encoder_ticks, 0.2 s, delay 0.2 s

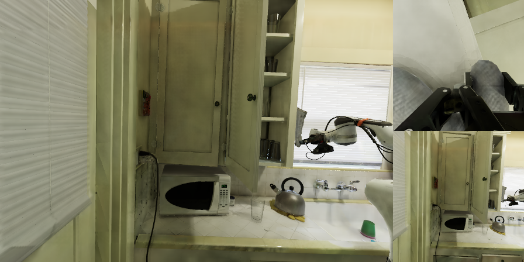R joints 82 -63 -93 -85 15 88 -71, 535 -213 505, 19 96 -22, -90 26 35, 41. Camera -161 809 606, 92 -39 -5, -38 -92 5
2978,1330,994,1079,2222,3046,1238,41

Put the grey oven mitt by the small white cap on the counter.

2980,1333,998,1092,2225,3036,1246,1
